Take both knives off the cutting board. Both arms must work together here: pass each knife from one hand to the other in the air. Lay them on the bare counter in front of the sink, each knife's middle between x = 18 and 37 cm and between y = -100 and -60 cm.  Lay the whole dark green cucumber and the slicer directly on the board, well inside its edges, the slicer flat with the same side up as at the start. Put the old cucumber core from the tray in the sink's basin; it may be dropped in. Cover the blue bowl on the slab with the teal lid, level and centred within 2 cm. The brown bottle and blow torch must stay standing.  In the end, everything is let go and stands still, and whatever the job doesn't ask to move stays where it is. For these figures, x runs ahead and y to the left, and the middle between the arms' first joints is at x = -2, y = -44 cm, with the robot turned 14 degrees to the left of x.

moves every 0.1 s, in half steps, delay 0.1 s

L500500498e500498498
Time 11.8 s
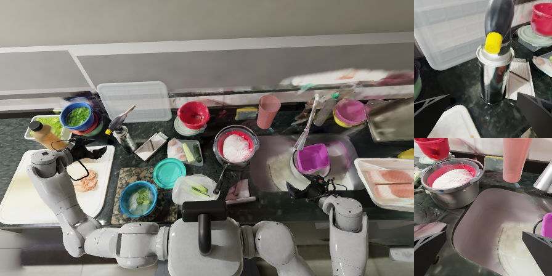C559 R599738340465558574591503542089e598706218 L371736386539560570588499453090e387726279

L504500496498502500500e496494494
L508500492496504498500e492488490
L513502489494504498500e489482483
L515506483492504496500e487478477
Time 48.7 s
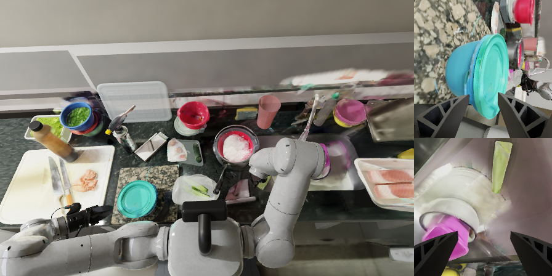C559 R588767367544584531421520558063e564639318 L398748310576546546539411524044e389656255

hold
hold
hold
hold
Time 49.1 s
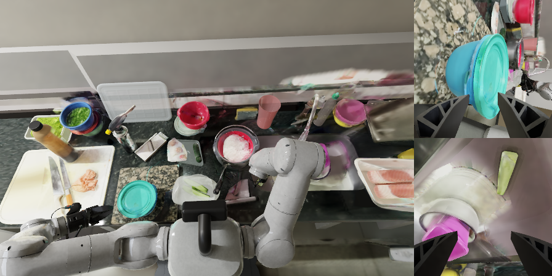C559 R588767367544584531421520558063e564639318 L398748310576546546539411524044e390654255

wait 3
L502504494498506506500e504492502
L505514478495520524500e516472509
L504526458494540548500e531448517
L492532446493560566500e547430530
L476530449493578576500e560420549
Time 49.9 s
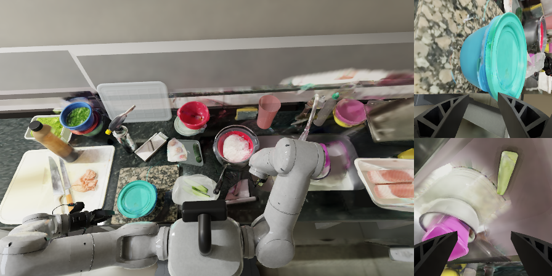C559 R588767367544584531421520558063e564639318 L398754302567570524570429511044e396646259

L462522464494592580500e573418565
L459510486497604576500e583422580
L469504511499608564500e588436588
L493504528500604546500e586452590
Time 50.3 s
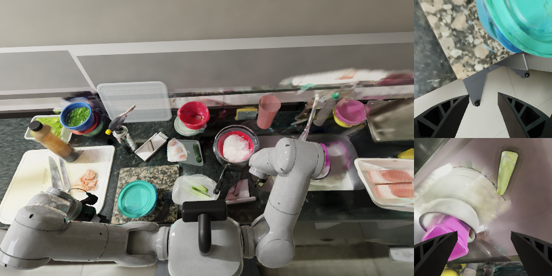C559 R588767367544584531421520558063e564639318 L389758300523597490583476450044e410633272

L517508531499592530500e576468583
L529510523495572518500e563482567
L526508511496544508500e538492542
L512504503498518502500e517498519
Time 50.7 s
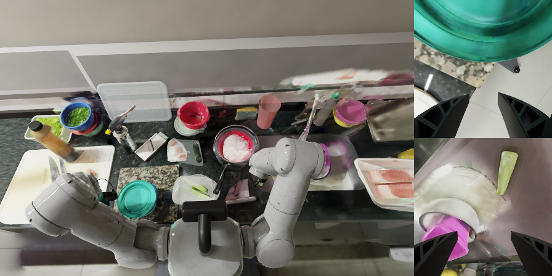C559 R588767367544584531421520558063e564639318 L393759305501599484549486414044e422627284

hold
hold
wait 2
L492502502500502502500e500500504
L468506507502506508500e498504510
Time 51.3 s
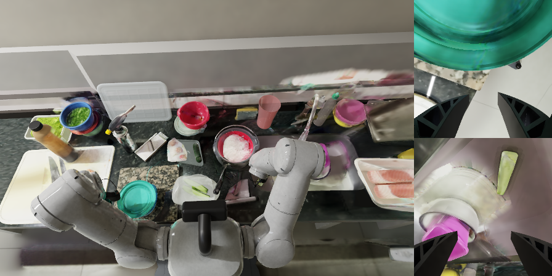C559 R588767367544584531421520558063e564639318 L393760305500599484548486413044e423627287

L435508513505510518500e491508518
L407510518505514524500e487512523
L383510525507520530500e481518531
L362506532508528534500e478522537
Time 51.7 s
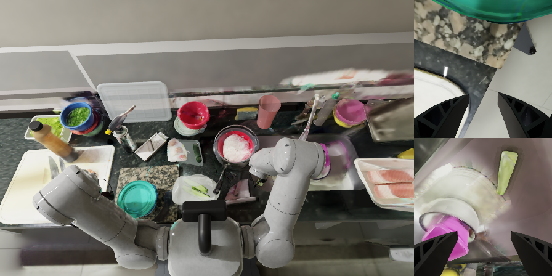C559 R588767367544584531421520558063e564639318 L374761310481598490538498407044e421630291

L354502534506534536500e476528541
L350498541506540536500e474532545
L358494546504546536500e472538545
L370492546503552532500e472540545
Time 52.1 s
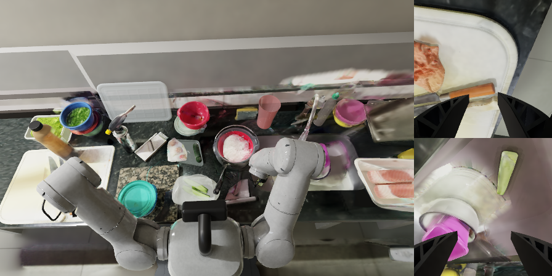C559 R588767367544584531421520558063e564639318 L344760321454589507506511401044e416635299

L390496547499558526500e470544543
L412502542495560522500e470548541
L436510535491562516500e472548537
L459520522488562507500e472550535
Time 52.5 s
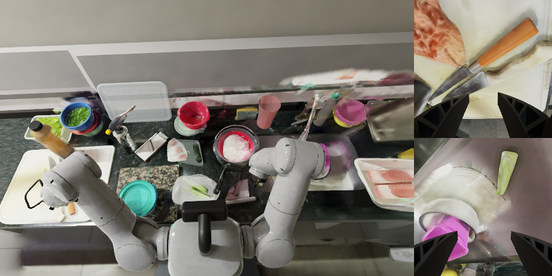C559 R588767367544584531421520558063e564639318 L326759333449581529459507409044e411644307

L480528507484560501500e473550529
L496534490480556495500e475548525
L507536474478550491500e477544521
L514536463478542489500e479540517
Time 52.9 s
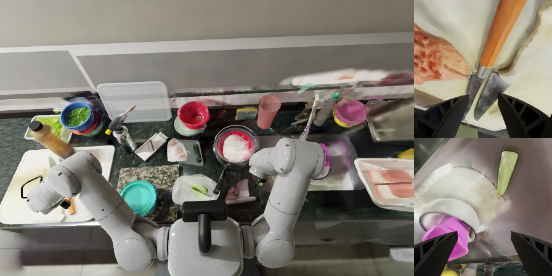C559 R588767367544584531421520558063e564639318 L326765334467587538424500435044e406653312

L516532457479534487500e483536513
L516524459482528489500e486530509
L512516464486520491500e490522506
L505510476490510494500e492512502
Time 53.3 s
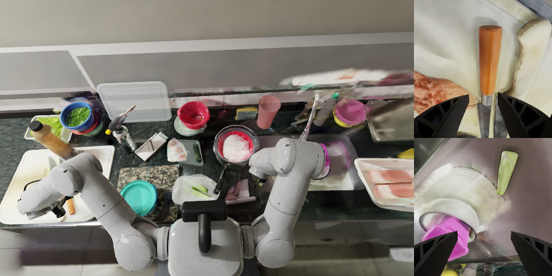C559 R588767367544584531421520558063e564639318 L331770327483593532412500453044e404659314

L499504488e496506500
L496500496
L496500496
L496500498
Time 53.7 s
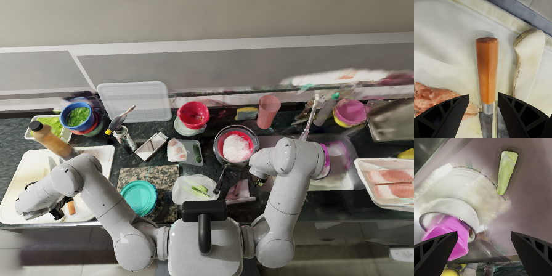C559 R588767367544584531421520558063e564639318 L330771325484594530411500454044e403660315

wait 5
L498510502500500500494
L496518504500498500494
L492538510
L487550513500496500500
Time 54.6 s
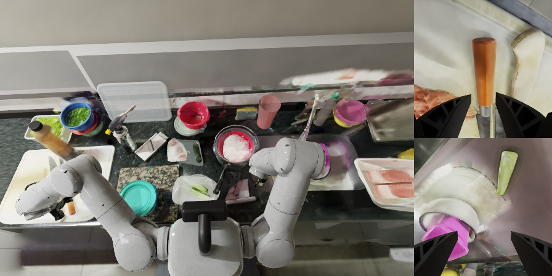C559 R588767367544584531421520558063e564639318 L329774326484594530412500453039e402662314

L494536508
L498522504
L496520506500498500500
L498518506
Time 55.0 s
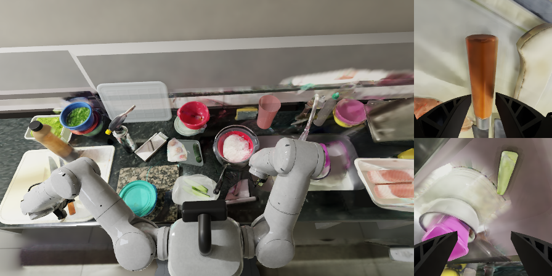C559 R588767367544584531421520558063e564639318 L327780327483594530413500451039e399666314

L500510504
L500506502
L500506502
L500506504
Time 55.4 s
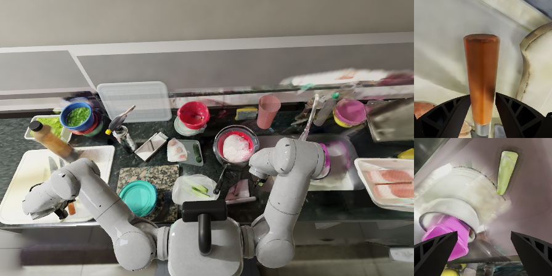C559 R588767367544584531421520558063e564639318 L327782327483594530413500451039e398667314

L500506504
L500504504500500500461
L500502502500500500461
L500500502502500500474
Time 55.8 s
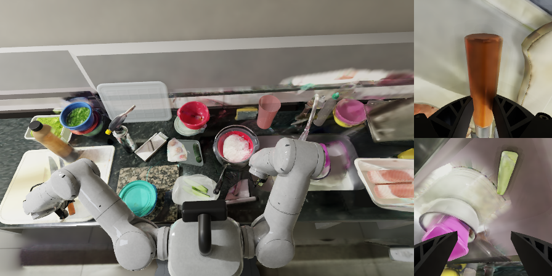C559 R588767367544584531421520558063e564639318 L327782328483594530413500451027e398668314

L500500502502500500474
L502500502500500500474
L502492502500498500490
L502486502500496500490
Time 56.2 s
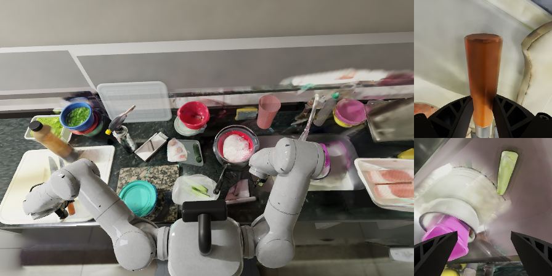C559 R588767367544584531421520558063e564639318 L327782328483594530413500450027e399667314

L498472502500492502490
L498460502500488502490
L498464504502492502490
L498474506502494502490
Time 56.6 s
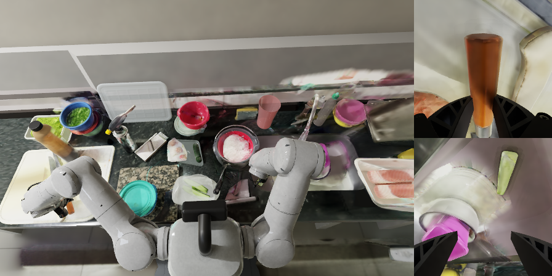C559 R588767367544584531421520558063e564639318 L327777328481594529417500445027e401664315

L498486502
L498492504
L498496502
hold
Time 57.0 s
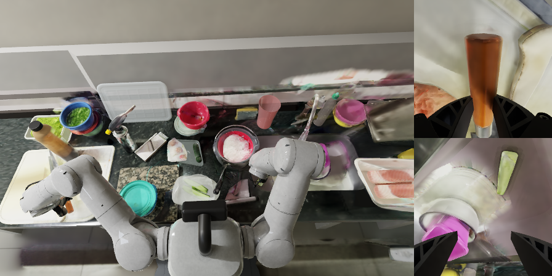C559 R588767367544584531421520558063e564639318 L327775328480594528418500443027e402661314

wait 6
L504494490502500498490e498494494
L518478465508498496490e497474480
L539464434514496491490e498452458
L570456411523494485490e497434436
L602456408533490481490e496428418
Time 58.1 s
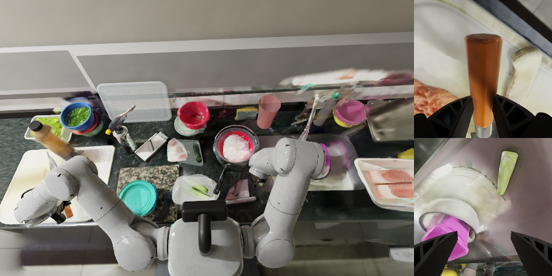C559 R588767367544584531421520558063e564639318 L335768317484591537418509443027e402654307

L636462420539488476490e496432404
L655468445543490472490e496442400
L651470473543490472490e498458406
L628474494537492478490e499472422
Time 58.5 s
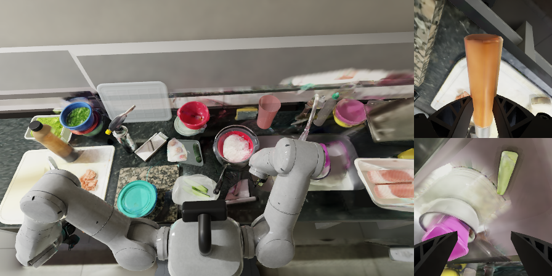C559 R588767367544584531421520558063e564639318 L364761304496579561426539445027e401643291

L584482506525496485490e500484450
L536492506510498492490e499494478
L510498502
L504500500
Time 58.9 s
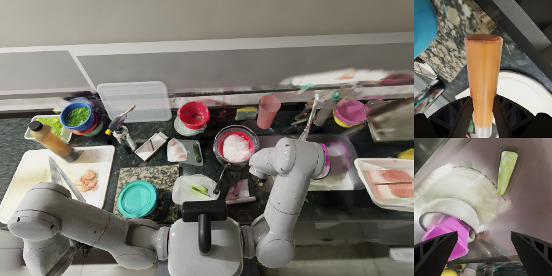C559 R588767367544584531421520558063e564639318 L374759304499572569430549448027e401640283

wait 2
L504496510502504500490e502498500
L506482534506514504490e512492505
L513460569510528508490e526480509
L522440599513540513490e539472514
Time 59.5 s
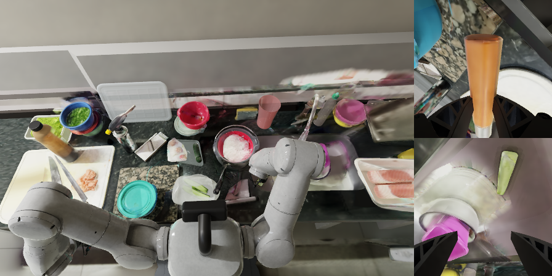C559 R588767367544584531421520558063e564639318 L375755311504570571424549456027e404638284

L537422620515552519490e551466518
L558412631515562523490e565462521
L582406634515570525490e575460521
L606406627513576527490e583464522
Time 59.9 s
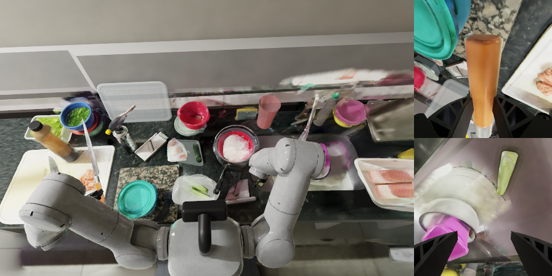C559 R588767367544584531421520558063e564639318 L387738336526564572408539497027e417631287

L627412614509582530490e593466520
L644424595505584532490e599472520
L655440573501584532490e603478519
L658460547496584534490e603486515
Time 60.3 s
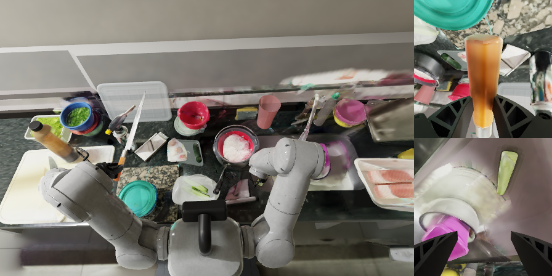C559 R588767367544584531421520558063e564639318 L416723356549570552417519552027e435625291

L651480525492580534490e602492513
L640494508488572534490e596500508
L622506493489564532490e588504506
L603512485489556526490e576508503
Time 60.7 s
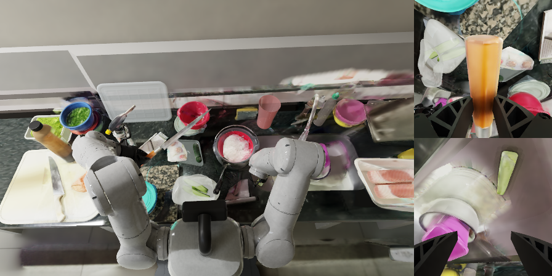C559 R588767367544584531421520558063e564639318 L444721358550585519451509587027e453624293

L579516481489546522490e560510503
L557516485491534518490e544508502
L533510489496520510490e526506501
L512504497498508504490e510502500
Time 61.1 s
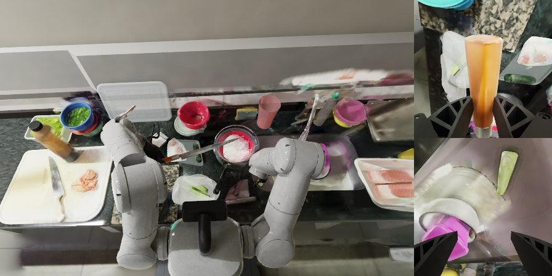C559 R588767367544584531421520558063e564639318 L456723355542591503473509596027e463626293

hold
hold
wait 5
R498492502502504502500e504496494
R494476508506518506500e519490483
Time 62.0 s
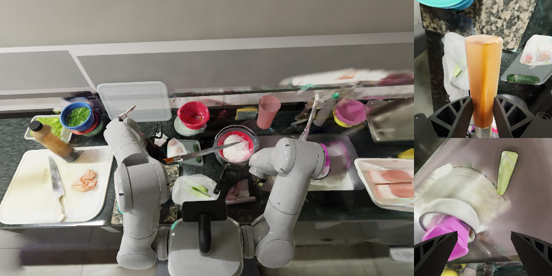C559 R588766367544584531422519559063e566639317 L457724355541591502474510596027e464626293

R483454511509534512500e540484464
R465434510511544523500e558478447
R444418505511550533500e571480431
R420402496508552544500e578486421
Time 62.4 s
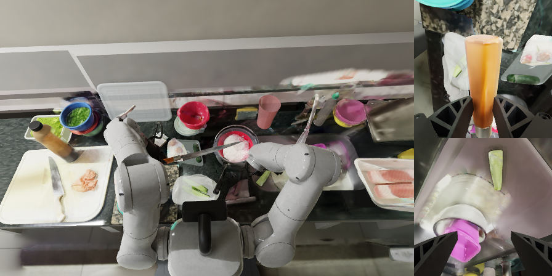C559 R582754367540589522442506581063e575636307 L457724355541591502474510596027e464626293

R397388485504548554500e582494414
R379374473497538560500e580506413
R372364462493524562500e576516421
R378360453493512558500e567524431
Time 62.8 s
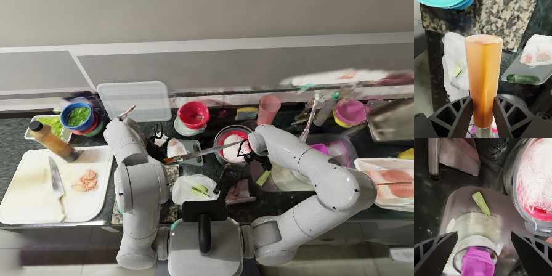C559 R559730360506599510470493595063e590636292 L457724355541591502474510596027e464626293

R396370449494504552500e555526442
R424394453494498540500e540524458
R457434470497496524500e525516475
R484472489500498510500e511508488
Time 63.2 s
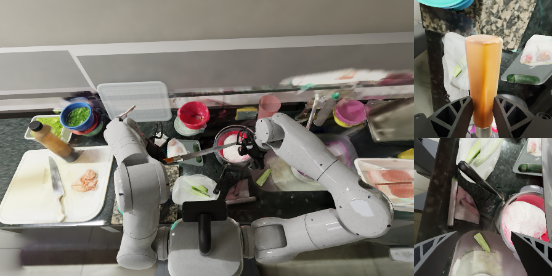C559 R542709350478597505473489596063e599639282 L457724355541591502474510596027e464626293

R496494498
hold
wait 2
R490496506e494496506
R463492522496504504500e471480527
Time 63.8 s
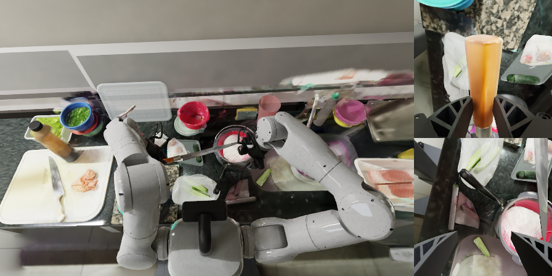C559 R541708350477597505473489596063e597639284 L457724355541591502474510596027e464626293

R422488543492506508500e437466557
R379492555487506511500e408462586
R335504555485504513500e387474605
R302520543481500517500e373494616
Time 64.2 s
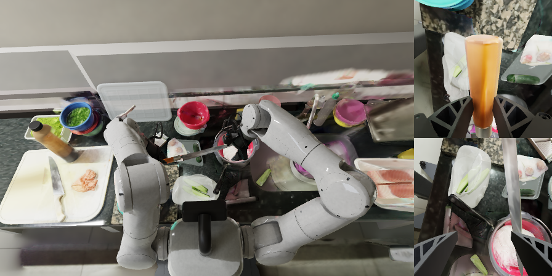C559 R517706360467594498478495598063e582635298 L457724355541591502474510596027e464626293

R283534518477494521500e371516614
R292538497475494521500e381532599
R329534480477494519500e405536574
R393522481485496511500e440526541
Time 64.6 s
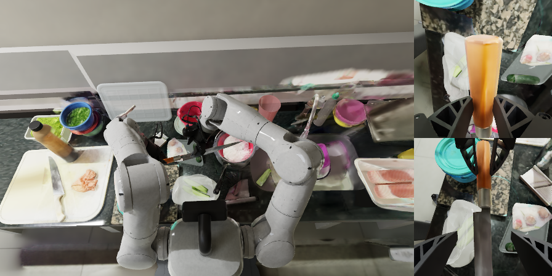C559 R476712360453586481475508596063e561637316 L457724355541591502474510596027e464626293

R456510492496498504500e475512517
R490502500
hold
hold
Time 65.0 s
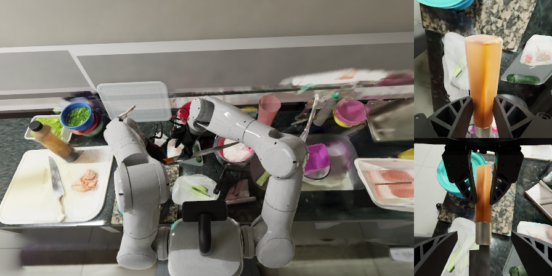C559 R470713359452585479474509596063e554640320 L457724355541591502474510596027e464626293

hold
R490522494e488500501
R469558483e462500500
R467570477e454500500
R487542485e472500501
R500512498
